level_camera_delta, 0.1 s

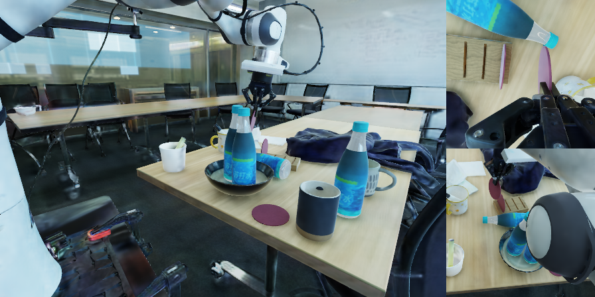R 120 133 865, -15 99 1, -94 -15 31, 4. Camera 325, 0 30 95, 100 0 0

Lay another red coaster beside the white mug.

R461504500501490507496
